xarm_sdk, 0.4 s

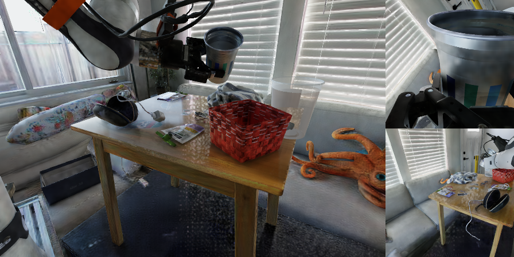R 555 -59 173, 80 -57 -19, -56 -60 -56, 83. Camera 102 -429 226, 62 68 -39, 73 -68 -2
arm.set_servo_cartesian([554.6, -58.8, 172.5, -108.4, -53.5, -110.5])
arm.set_gripper_position(799)

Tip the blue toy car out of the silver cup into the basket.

arm.set_servo_cartesian([547.6, -88.6, 168.2, -105.8, -49.9, -107.1])
arm.set_gripper_position(802)
